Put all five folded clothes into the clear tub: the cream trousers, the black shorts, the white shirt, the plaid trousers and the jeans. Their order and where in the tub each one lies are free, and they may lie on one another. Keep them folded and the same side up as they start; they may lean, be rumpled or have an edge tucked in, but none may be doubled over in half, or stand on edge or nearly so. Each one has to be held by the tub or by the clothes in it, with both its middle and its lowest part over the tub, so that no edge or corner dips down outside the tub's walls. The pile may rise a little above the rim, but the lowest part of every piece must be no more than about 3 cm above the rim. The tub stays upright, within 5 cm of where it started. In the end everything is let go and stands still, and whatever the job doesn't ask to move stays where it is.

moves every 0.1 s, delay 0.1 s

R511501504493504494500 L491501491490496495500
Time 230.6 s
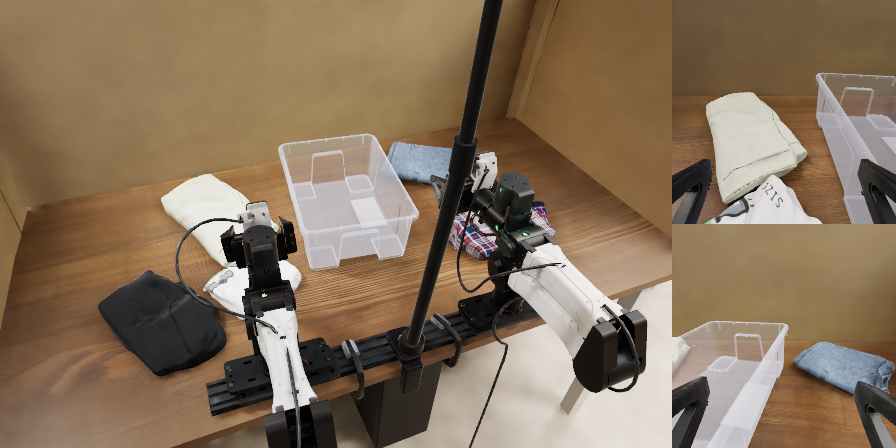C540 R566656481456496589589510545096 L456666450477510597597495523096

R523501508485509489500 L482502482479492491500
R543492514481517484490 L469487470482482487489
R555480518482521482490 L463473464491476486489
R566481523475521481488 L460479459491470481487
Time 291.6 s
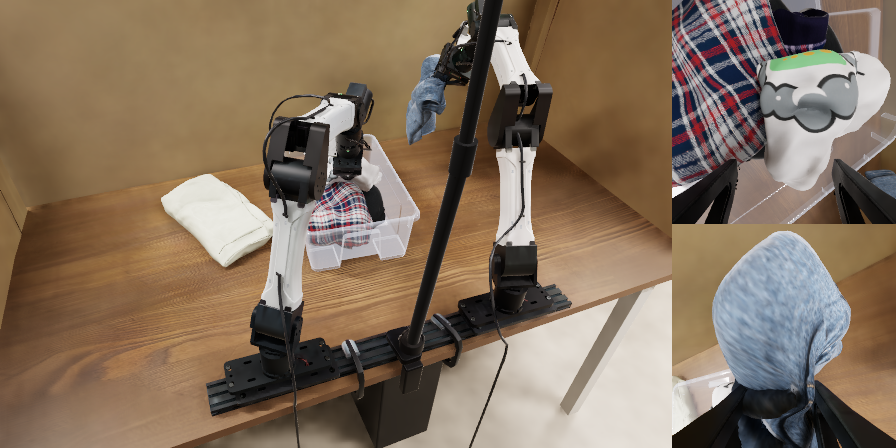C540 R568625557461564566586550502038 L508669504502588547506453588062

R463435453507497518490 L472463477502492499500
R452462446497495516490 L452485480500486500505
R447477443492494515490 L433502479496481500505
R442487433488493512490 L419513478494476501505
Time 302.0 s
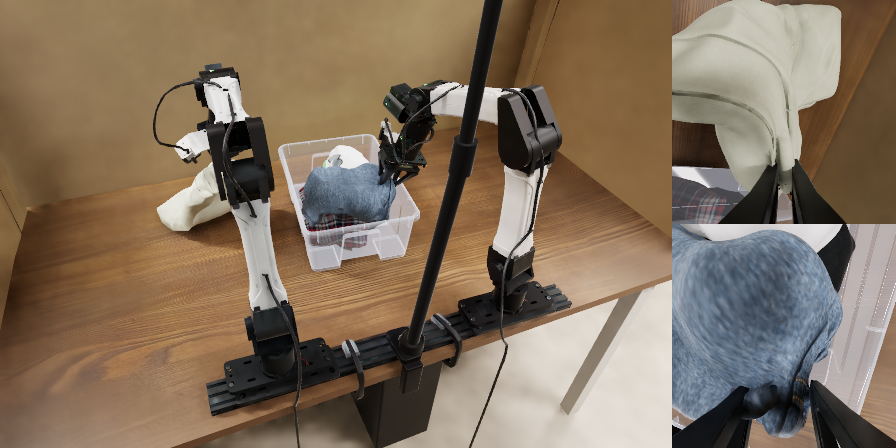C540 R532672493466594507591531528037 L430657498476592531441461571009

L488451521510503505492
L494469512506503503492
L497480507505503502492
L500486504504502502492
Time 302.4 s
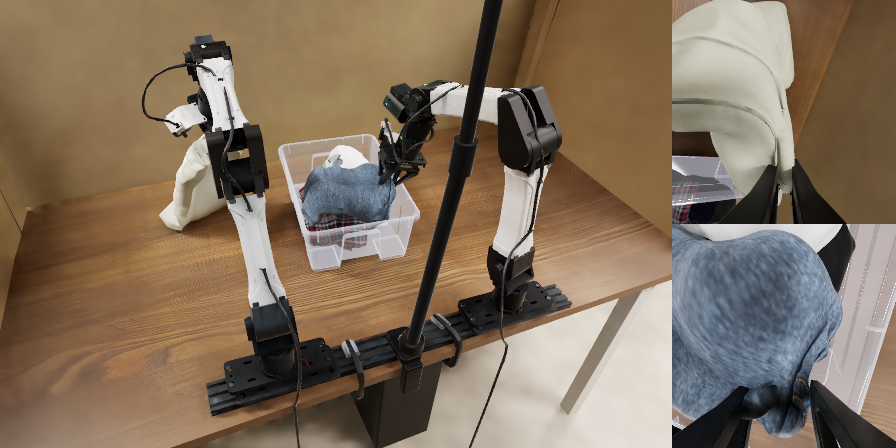C540 R532672493466594507591531528037 L427648503473590536443456569009

L501487502504502502492
L501487502504502502492
L501487502503502501492
L501487502503502501492
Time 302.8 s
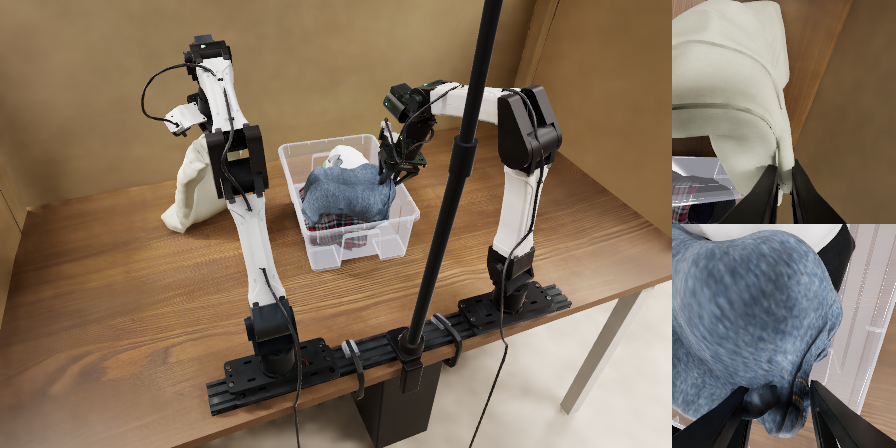C540 R532673493466594507591531528037 L426647503473589536443455569009

L501490502503502501492
L502498500
hold
L502500498
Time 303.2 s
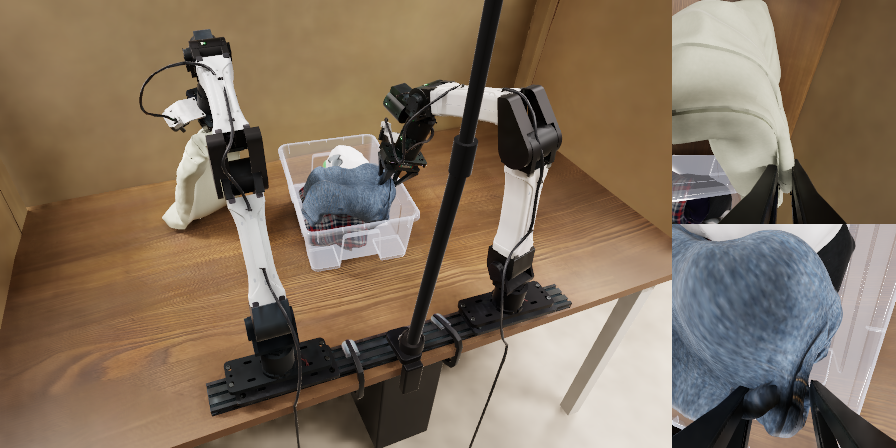C540 R532673493466594507591531528037 L426646504473588539445453569009

L502498498
L501497498
L501496498
L500494499
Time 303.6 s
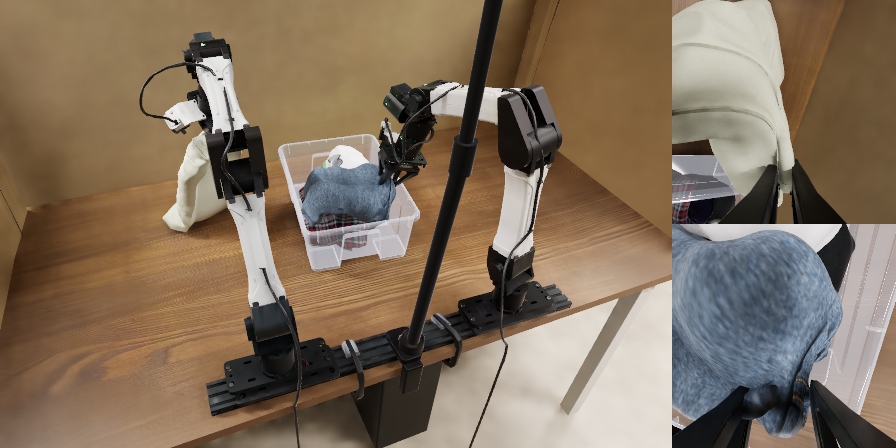C540 R532673493466594507591531528037 L427646504474589538445454569009

L500494499
L500494499
L500494499
L500494499
L500496499
L500497500
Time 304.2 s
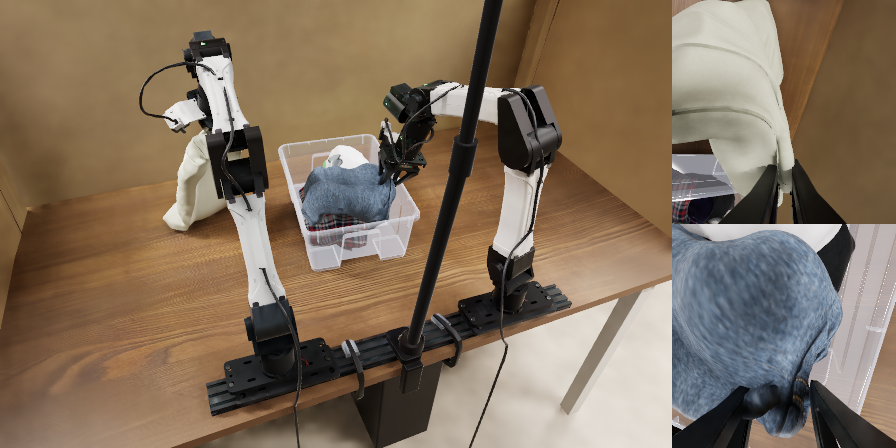C540 R532673492466594507591531528037 L427645503473588539445453569009

hold
hold
hold
R500500500500500500522 L500492501503499502492
R500500500501500500522 L500483501506499503492
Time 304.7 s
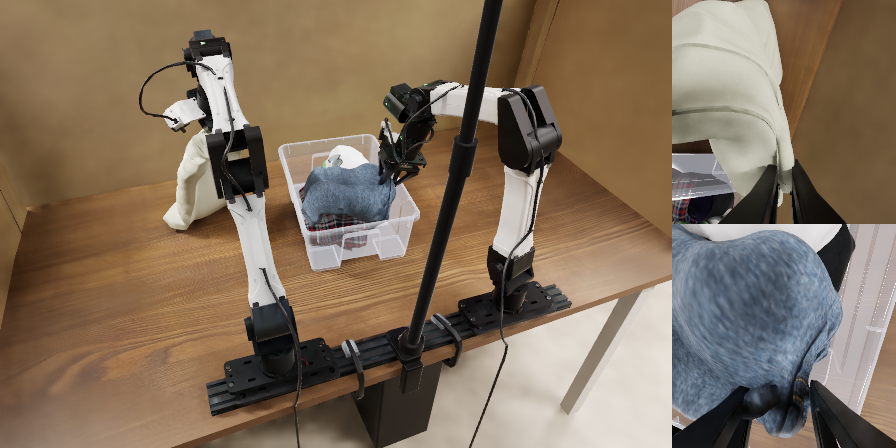C540 R532673492466594507591531528039 L427645503473588539445453569009

R500498501501500500518 L499459501514499507492
R500497501 L500441499519499510492
R505483500 L505422500525500514492
R510470499 L509412501529500517492
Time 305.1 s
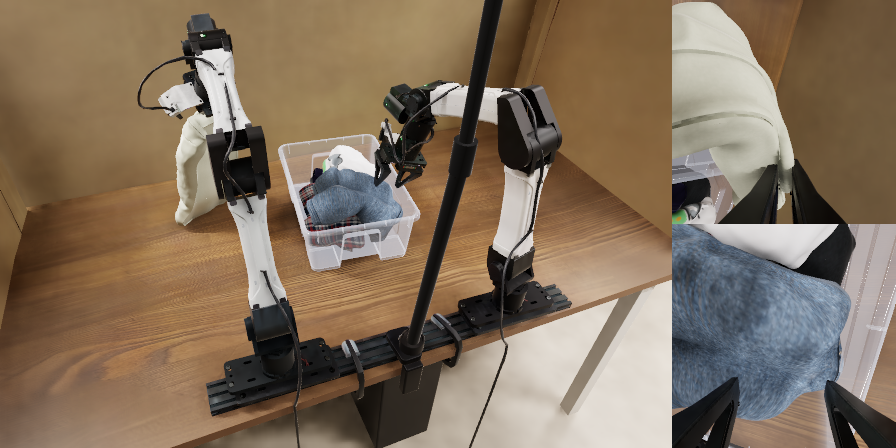C540 R533673491467594505591530527057 L425626506465573558450433554009

R518451504503501501500 L519411505530502517492
R525436510507503504500 L527416508528504517492
R541443515509509504512 L537436516523507515492
R554452516510513504512 L545454522518508514492
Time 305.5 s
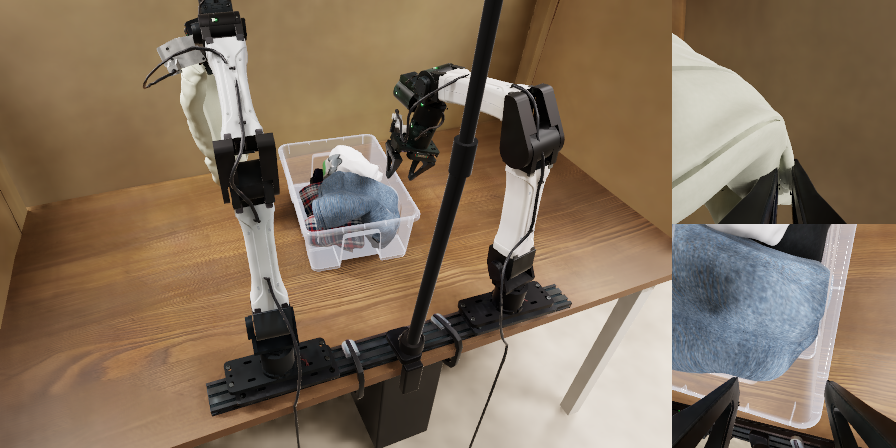C540 R542662491470595503593529520063 L433590510457535583468408523009

R568466518509520503518 L555481528509511511492
R574474519508524502512 L562499532504512509492
R576480516507525501516 L567508534501514508492
R574486511505525500511 L570512537501515508492
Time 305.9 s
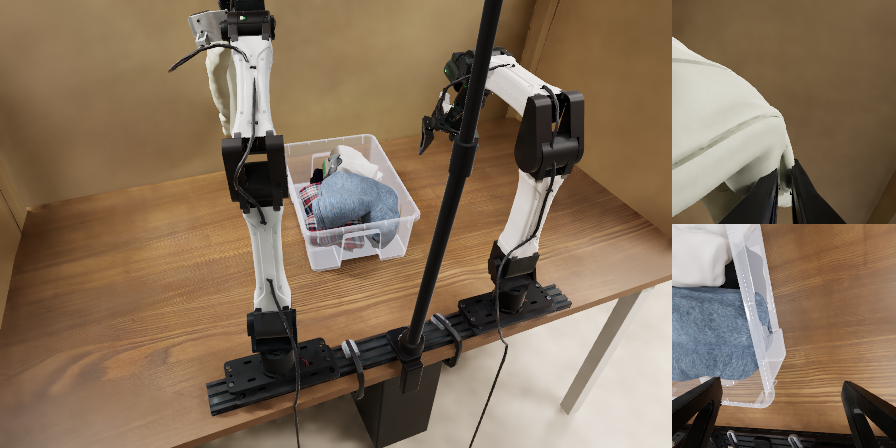C540 R567654498471594516595531493085 L453581518468520593481403514009

R559490507503519499510 L568515539501516508492
R544491504503514499506 L565521543500515508492
R523491502504507499500 L558527542497513507492
R511491502504502499500 L553524538498512506492
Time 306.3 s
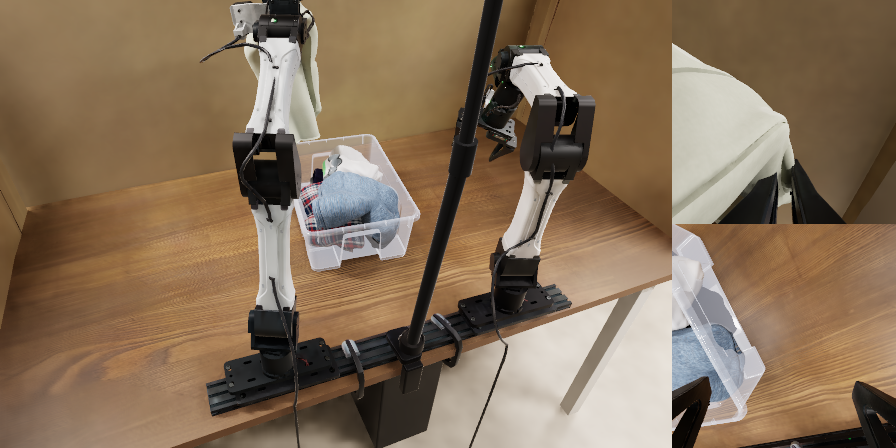C540 R584654500475594521591530473094 L474582527482514597490401513009

R503491501504500499500 L544530531495509504492
R503490501504499499500 L537538525491506502492
R503490500504499499500 L528556522485502500492
R503491501504499499500 L522571521480499498492
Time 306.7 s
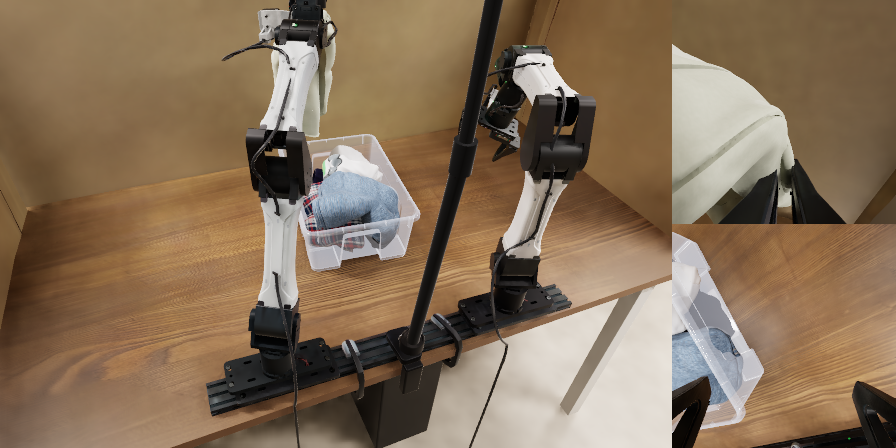C540 R584654500475594521591530473094 L484589532488521597494402520009

R502491501504499499500 L514565518482496497492
R501491501504500499500 L509553516486495497492
R501492501504500499500 L506535512492496498492
R501494501 L505525512496497499492
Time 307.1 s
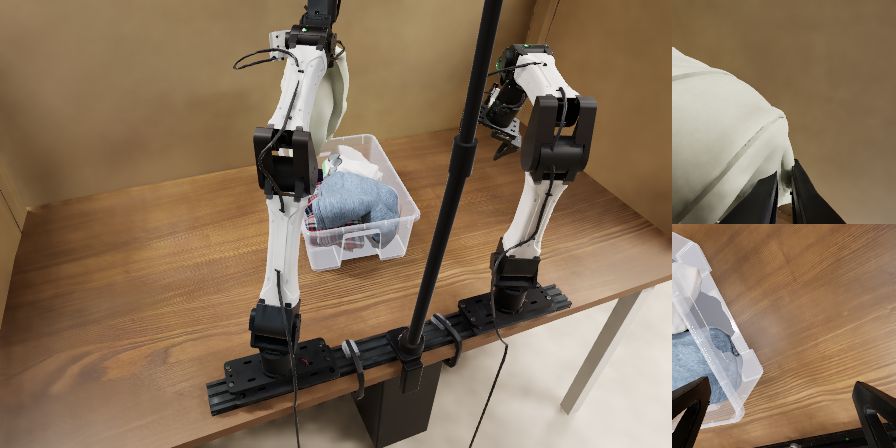C540 R584652500475594524592531474094 L487606534487538592492408537009

R501498501 L505519511497498499492
L505519511497498500492
L506519511
L506520511497499500492
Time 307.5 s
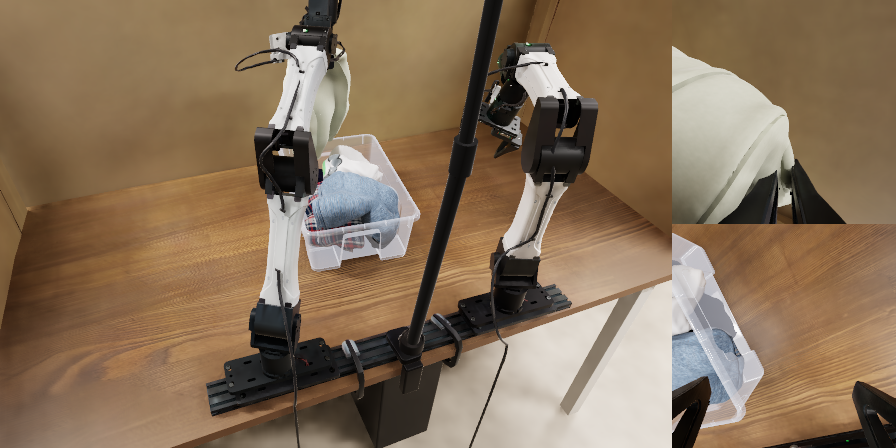C540 R584651500475594525592531475094 L487605534487538592491407537009

L506519510
L504513507
L501505503
hold
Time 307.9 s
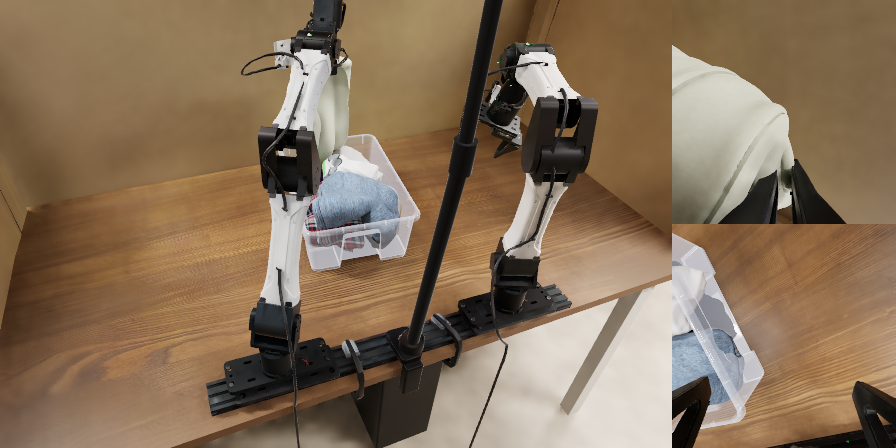C540 R584651500475594525592531475094 L489611537486541590491409540009

L500498500
hold
hold
hold
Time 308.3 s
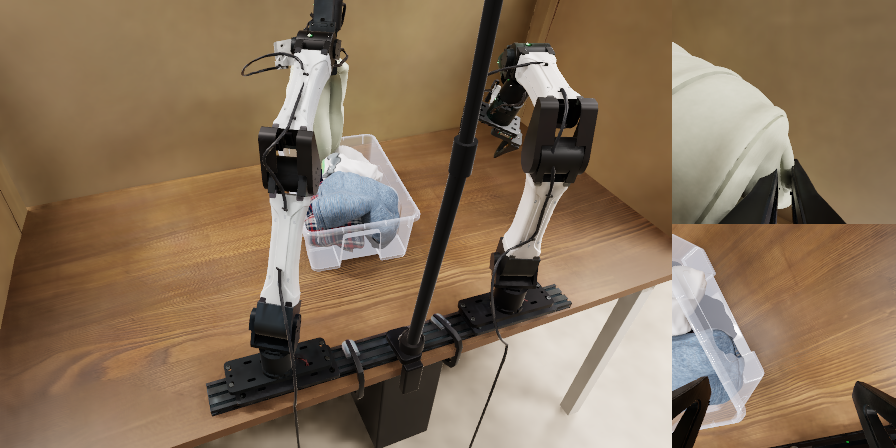C540 R584651500475594525592531475094 L489611537486541590491409540009

hold
hold
hold
L505504486495499498492
L509509473490497497492
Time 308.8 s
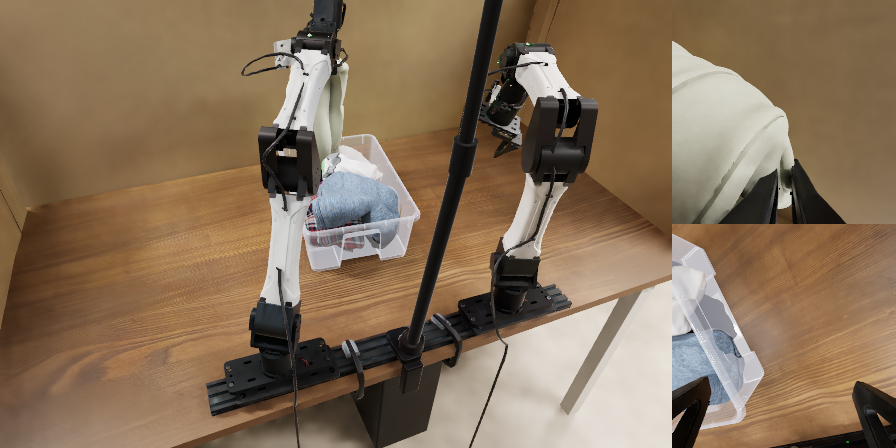C540 R584651500475594525592531475094 L489611536486541590491409540009

L516514451484495496492
L520509435482493495492
L521510426480496495492
L519512428479499495492
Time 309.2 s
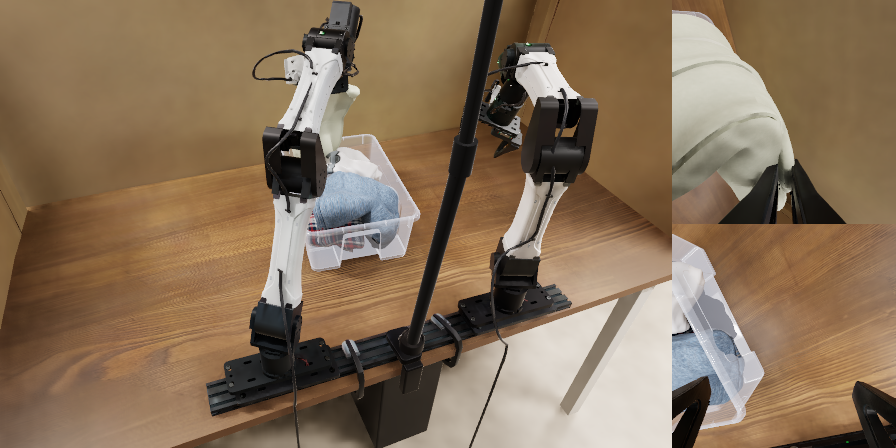C540 R584651500475594525592531475094 L496622521484562577489422561009

L517523433475504495492
L517534437471508494492
L519546443469510492492
L521552445468511489492
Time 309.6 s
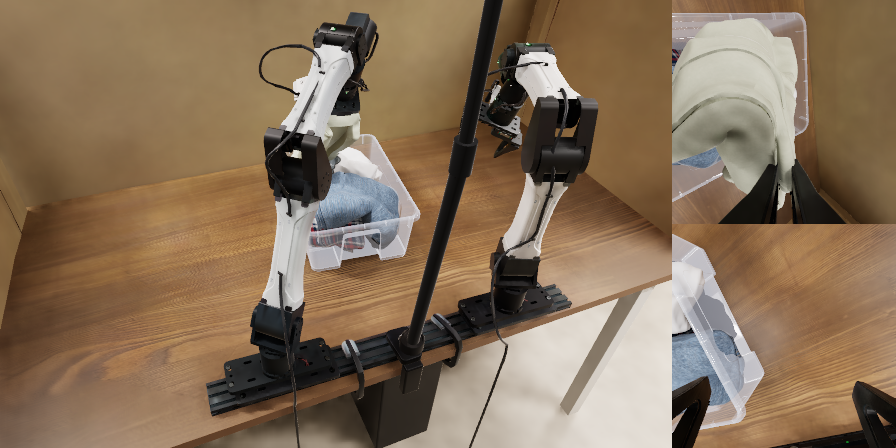C540 R584651500475594525592531475094 L502635497489586551491448585009

L521555448468509487492
L521556451468507486492
L519557458468504486492
L518557462468503486492
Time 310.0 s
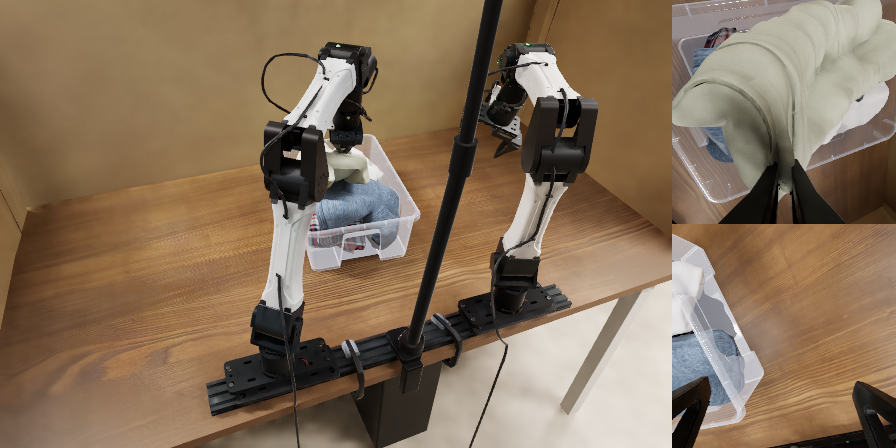C540 R584652500475594525592531475094 L505653483496597523492477597009

L519552467470502486492
L520551471472502486492
L520539478478503489492
L518528482483503490492
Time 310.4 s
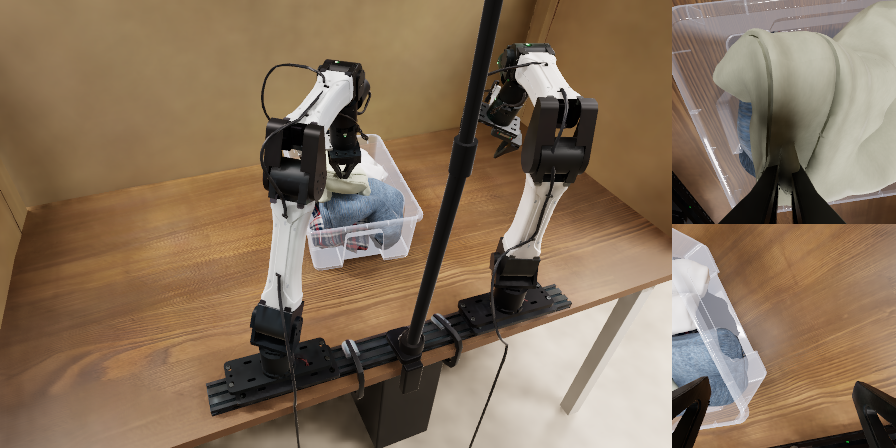C540 R584652500475594525592531475094 L506664477502600504488496599009

L517519485487504491492
L514517485488504493492
L512517486489504494492
L511517486489504495492
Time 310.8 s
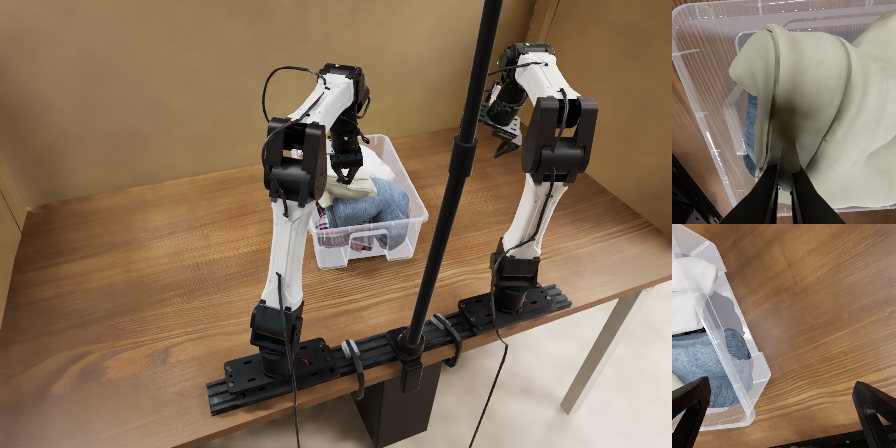C540 R584652500475594525592531475094 L507665477505600502488499599009

L511515488490504495492
L510512491492503495492
L508511491493503496492
L507511491493503497492
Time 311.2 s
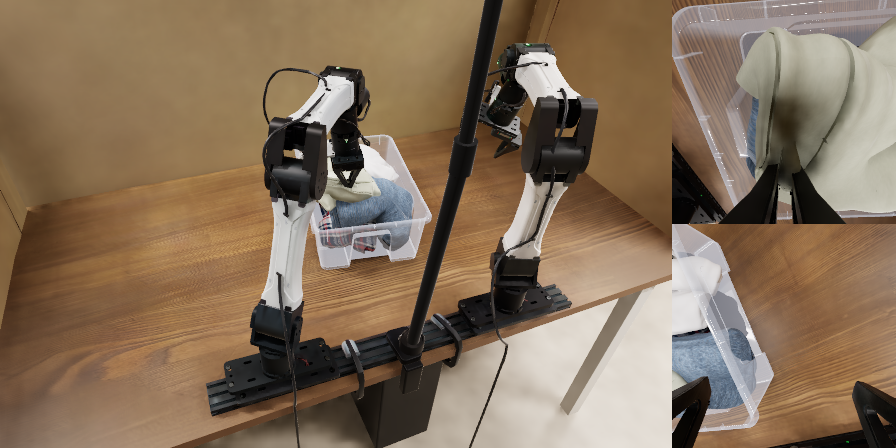C540 R584652500475594525592531475094 L508666476507600500489501599009

L507510492493503497492
L507510492493503497492
L507510492493503497492
L503504496494503497522
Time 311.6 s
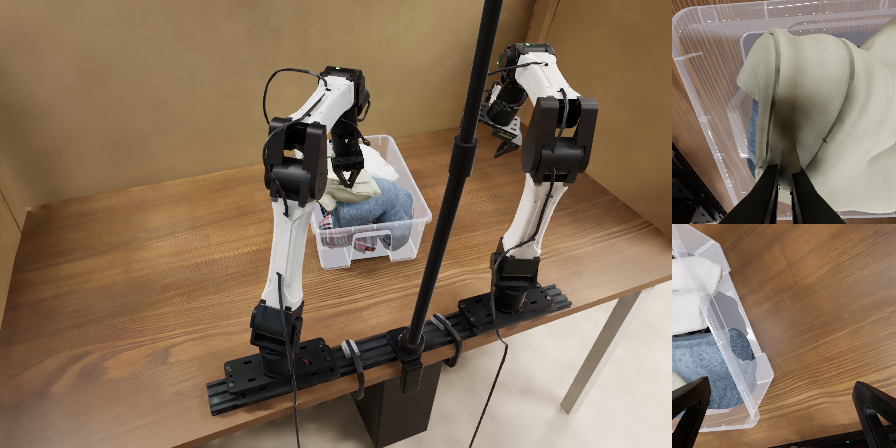C540 R584652500475594525592531475094 L508666476507600499489502599009

L499499499493502497522
L498494501495502497515
L496486505
L494472504511499498500
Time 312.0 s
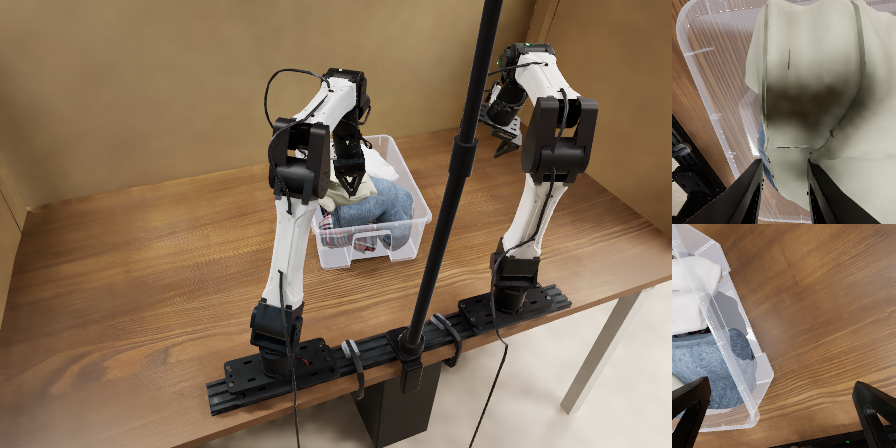C540 R584652500475594525592531475094 L511667474511599490494510599030

L493462503518498499500
L487446496523497499500
L482431489524496500500
L467439483520491502508
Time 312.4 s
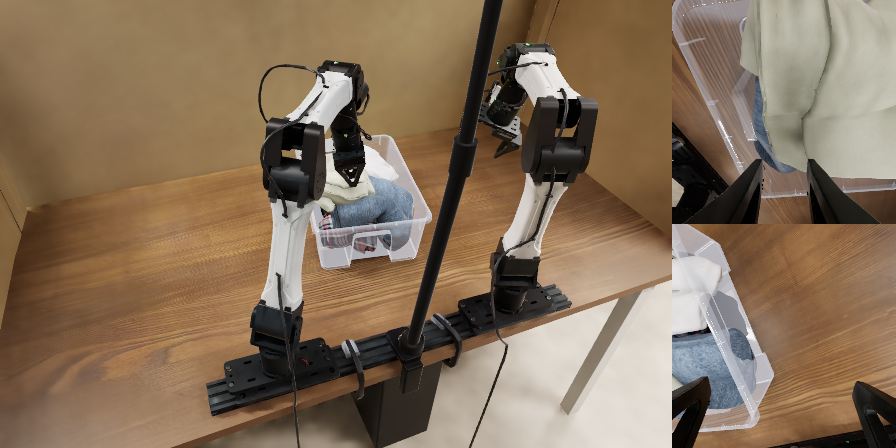C540 R584652500475594525592531475094 L510656474516599507495494600030

L455456481515487503508
L436477476508481504515
L420487473504475504511
L412491469503471504516
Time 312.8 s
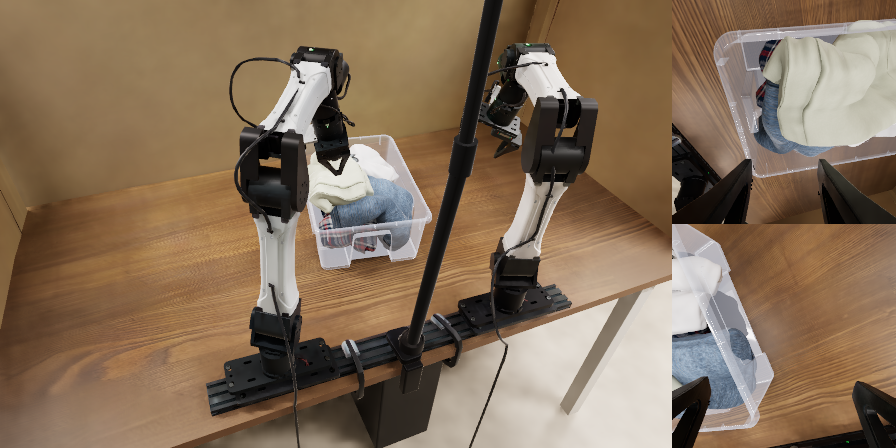C540 R584652500475594525592531475094 L495648467514598517481486597048

L413491467503469504511
L414491465502467504516
L415493464501465504512
L416495462500463504516
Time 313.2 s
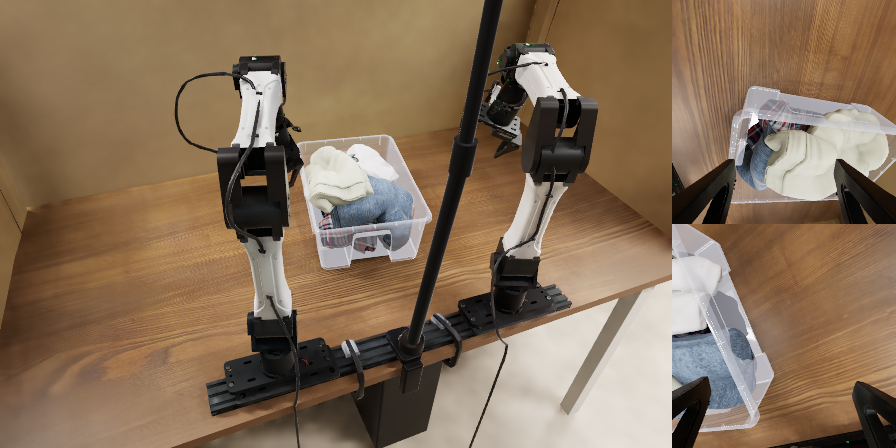C540 R584652500475594525592531475094 L468647458507597521449485585070

L417495460499463504511
L421495460499463503515
L424496460498464503510
L441496465498471503509
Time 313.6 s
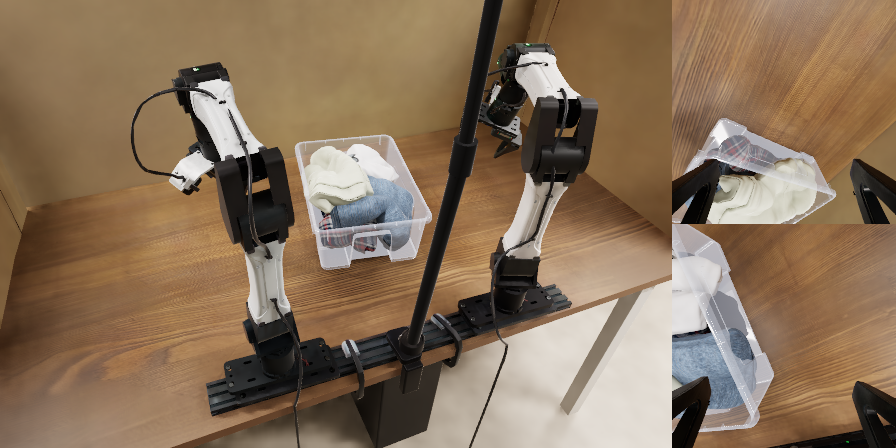C540 R584652500475594525592531475094 L441647448498598522420485558090

L455496472498478502505
L473495483498486502500
L484493489498491503500
L492491493499495504500
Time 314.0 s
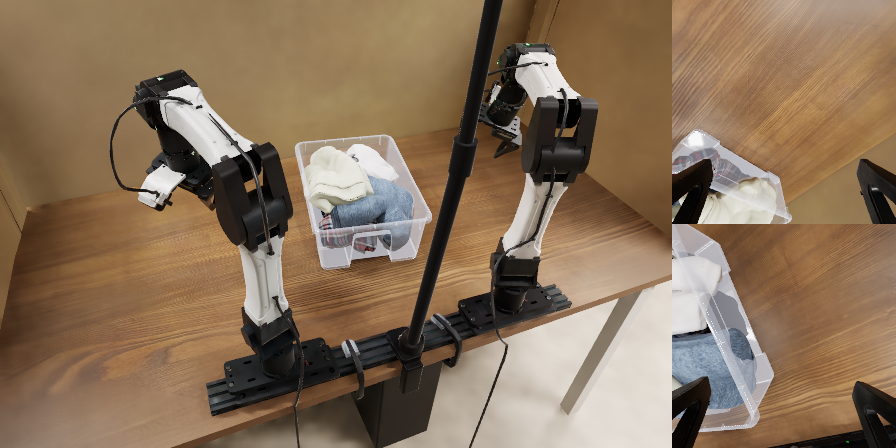C540 R584652500475594525592531475094 L432648443496598520412488545095

L493490493500495504500
L493491493500495504500
L493491493500495504500
L494492494499496504500
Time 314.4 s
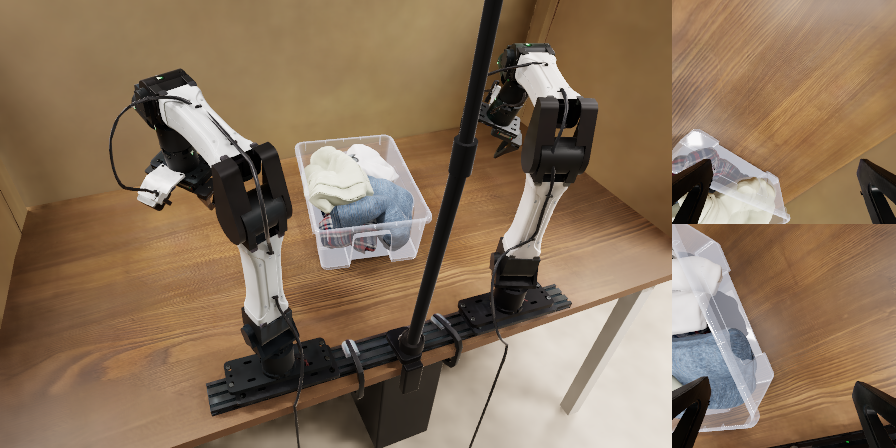C540 R584652500475594525592531475094 L431647443496598520411487545095

L495494495500497503500
L497496496
L499498497
L501498499
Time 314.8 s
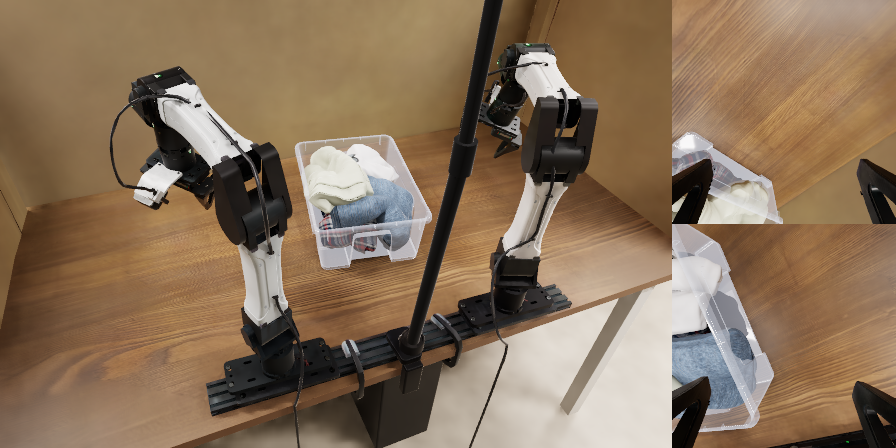C540 R584652500475594525592531475094 L429646441493598518410486542095

L501498500
hold
hold
hold
